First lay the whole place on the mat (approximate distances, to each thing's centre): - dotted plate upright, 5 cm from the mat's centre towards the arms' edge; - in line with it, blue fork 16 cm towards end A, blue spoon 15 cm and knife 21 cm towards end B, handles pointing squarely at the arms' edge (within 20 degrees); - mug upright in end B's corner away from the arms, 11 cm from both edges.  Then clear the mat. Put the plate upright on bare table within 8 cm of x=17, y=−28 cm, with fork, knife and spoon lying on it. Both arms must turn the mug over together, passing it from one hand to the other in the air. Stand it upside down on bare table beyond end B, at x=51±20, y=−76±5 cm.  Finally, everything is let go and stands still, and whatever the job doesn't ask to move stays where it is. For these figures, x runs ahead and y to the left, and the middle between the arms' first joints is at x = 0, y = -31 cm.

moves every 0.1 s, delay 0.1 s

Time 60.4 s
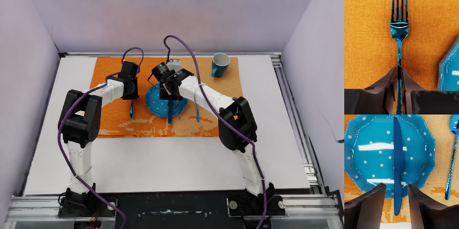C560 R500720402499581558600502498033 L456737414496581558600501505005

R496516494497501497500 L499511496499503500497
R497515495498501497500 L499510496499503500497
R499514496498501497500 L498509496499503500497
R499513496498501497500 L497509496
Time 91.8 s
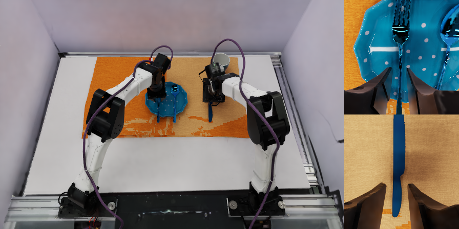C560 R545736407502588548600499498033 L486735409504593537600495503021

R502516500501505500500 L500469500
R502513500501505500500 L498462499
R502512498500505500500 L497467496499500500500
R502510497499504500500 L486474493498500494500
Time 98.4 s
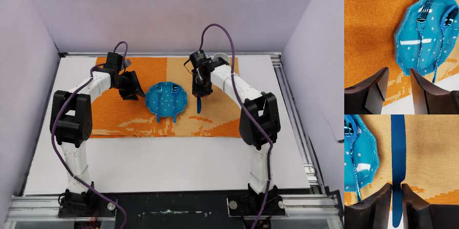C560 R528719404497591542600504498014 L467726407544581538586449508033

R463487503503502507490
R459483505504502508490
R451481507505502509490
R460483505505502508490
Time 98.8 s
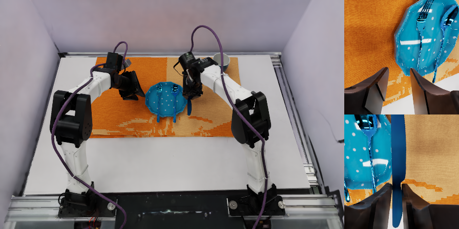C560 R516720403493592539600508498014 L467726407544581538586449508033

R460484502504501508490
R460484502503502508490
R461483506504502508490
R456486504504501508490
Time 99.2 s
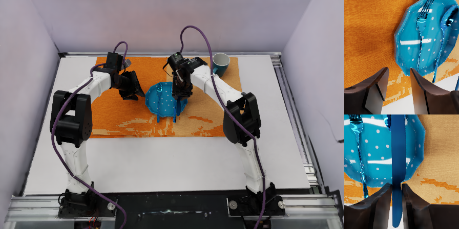C560 R507721402490592537599512499014 L467726407544581538586449508033

R456490500503501508490
R466495502504502507490
R477500504504502506490
R487500506505502505490
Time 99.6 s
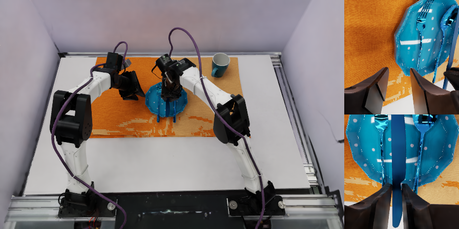C560 R496723400486592535599515500014 L467726407544581538586449508033

R491501509506503505490
R492502510507503505490
R491500512507502506490
R490496513508502506490
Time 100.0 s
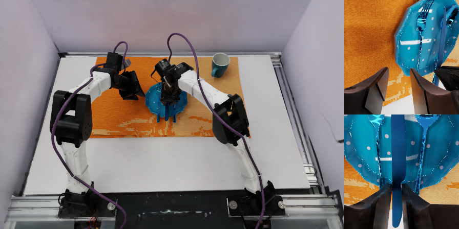C560 R496729398487594533599514499014 L467726407544581538586449508033

R489493515509502507490
R490494515509502506490
R490496513508502506490
R490494514509502506490
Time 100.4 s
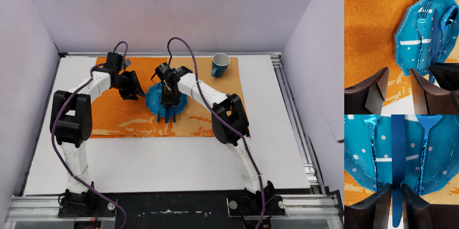C560 R496733398487593533599515499014 L467726407544581538586449508033

R490494514509502506490
R491492513508502505490
R492492512508502505490
R493493511507502504490
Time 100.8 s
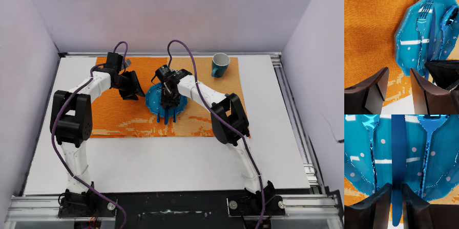C560 R495736399485593534599516499014 L467726407544581538586449508033

R493495511507502504490
R494495510506502504490
R494495509506502504490
R495495508506502503490
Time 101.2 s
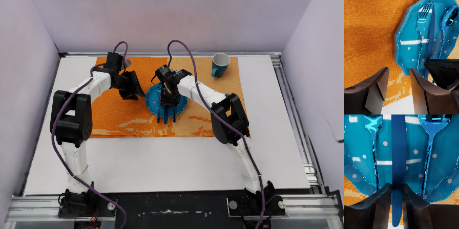C560 R494736400484592536599517499014 L467726407544581538586449508033

R496495508505502503490
R496495508505502503490
R496495507505502503490
R496495507505502503490
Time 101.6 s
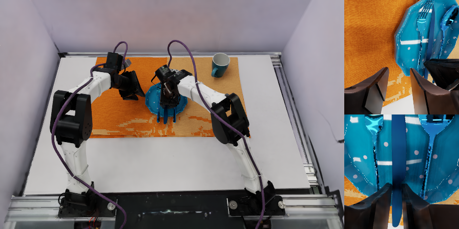C560 R494736400484592536598518499014 L467726407544581538586449508033

R496495507505502502490
R496495507504502502518
R497495507504502502518
R497495507504502502516
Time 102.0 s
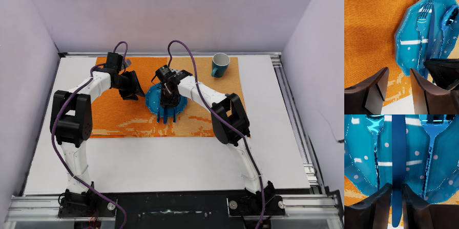C560 R494736400483592537598518499022 L467726407544581538586449508033

R497494507504502502500
R497491507504501502500
R498492506503501501500
R499493503
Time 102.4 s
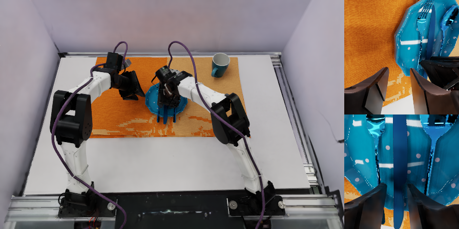C560 R493736401482591538598520498031 L467726407544581538586449508033

R500483502
R500473502
R499453501
R500437500
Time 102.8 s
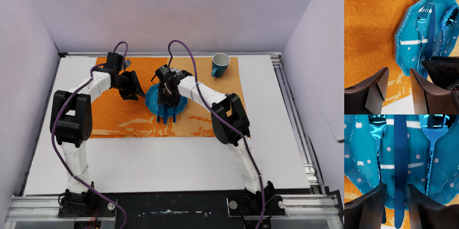C560 R493732402482590540598520498031 L467726407544581538586449508033

R513434506503498499500
R527440509505496497500
R542464512506494494500
R550474518508493493500
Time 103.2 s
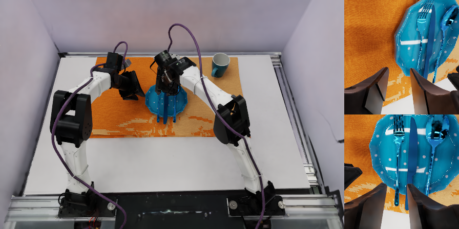C560 R494716406480587544598522501031 L467726407544581538586449508033

R553476526512492495500
R537478523512493497500
R531478526514492498508
R528478528515491499508
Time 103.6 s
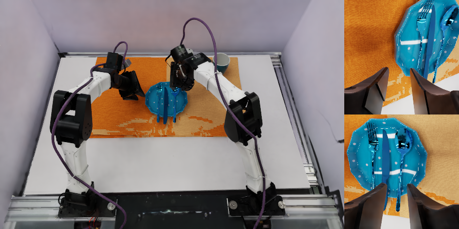C560 R508714411483586549598517504032 L467726407544581538586449508033

R533479530516489498506
R527478525514491499500
R530475528515491500500
R528474529516490500500
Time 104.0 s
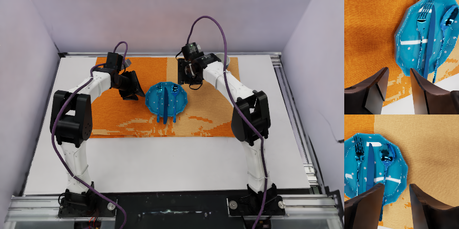C560 R518713419484581557599513510038 L467726407544581538586449508033

R531474530516488500500
R524475525514490501500
R526475526515490500500
R526475526515489500500
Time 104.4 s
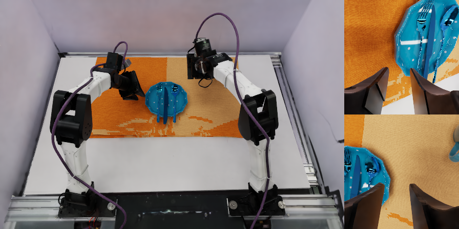C560 R528712426482575564598510516038 L467726407544581538586449508033

R530474529517488500500
R524474524515489500500
R527474526515490500500
R526472526516489499500
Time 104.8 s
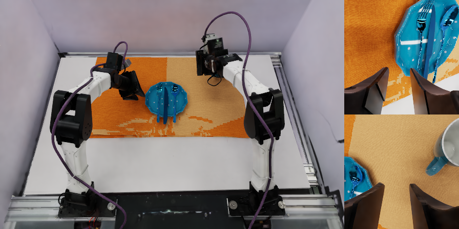C560 R536711432480570568597507521038 L467726407544581538586449508033

R529471529518487499500
R523475523515489499500
R526478524513490499500
R526480526512491500500
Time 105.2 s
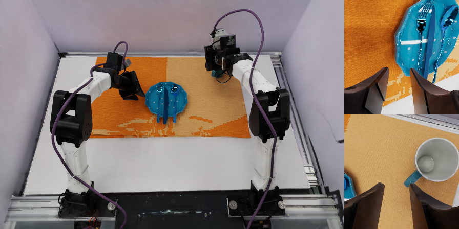C560 R545708439477563574596504527038 L467726407544581538586449508033

R529483529511490500500
R523484526510492500500
R524491528507493500500
R520499524504493500500
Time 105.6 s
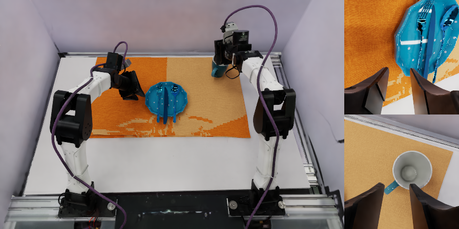C560 R555704446475557578595502530038 L467726407544581538586449508033

R519501524503493500500
R517504518501493500500
R514505511500494500500
R511503508500495500500
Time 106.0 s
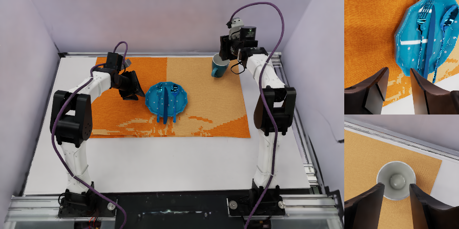C560 R560703452473554580595501531038 L467726407544581538586449508033

R508503507500495500500
R507502508500495500500
R508503508500495500500
R510504507500495500500
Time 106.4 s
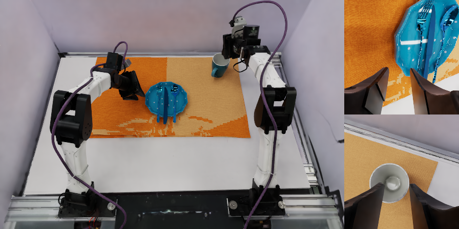C560 R563703455473554580595501532038 L467726407544581538586449508033

R510505506499495500500
R509504507500495500500
R506503505500495500500
R503504503500495500500
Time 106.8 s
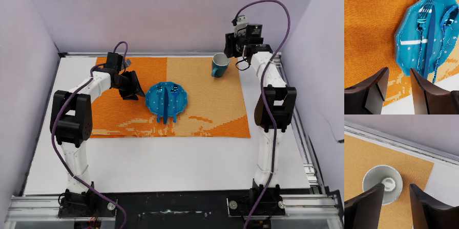C560 R566704457473554580595501532038 L467726407544581538586449508033

R501503501500495500500
R501502502500495500500
R501502502500495500500
R501502502500496500500
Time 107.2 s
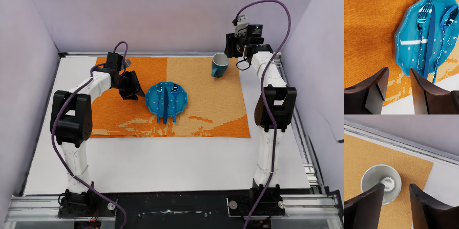C560 R566704457472554579594501533038 L467726407544581538586449508033

R501503501500496500500
R501503500
hold
hold
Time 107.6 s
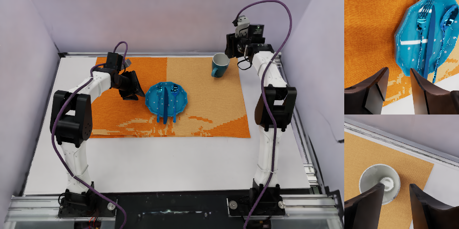C560 R566705457470555578593501536038 L467726407544581538586449508033

R499498500
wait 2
R499506503 L502508501
R499514505 L504515502
R499522508 L507523506
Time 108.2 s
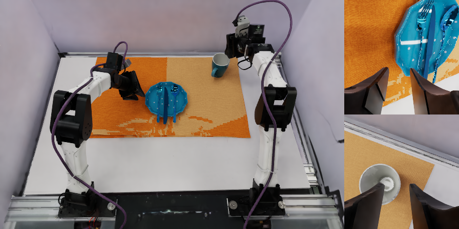C560 R566705457469555578593501536038 L467727408544581538586449508033

R498526510 L509526508500501500500
R498526509 L511526507
R498522508 L512519507
R498517507 L512511508
